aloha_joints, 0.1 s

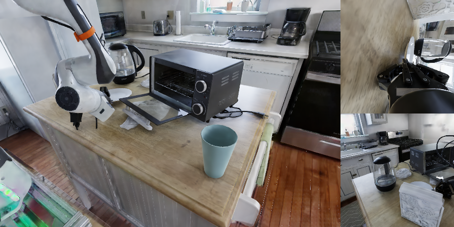R joints 10 18 -10 -154 145 126 -81, 485 81 20, 75 44 -50, 43 26 87, 4. Camera -9 -562 415, 72 45 -53, 51 -86 -4
[0.171, 0.309, -0.176, -2.683, 2.531, 2.200, -1.413, 0.05]

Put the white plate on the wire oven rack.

[0.165, 0.300, -0.175, -2.689, 2.527, 2.205, -1.410, 0.00]
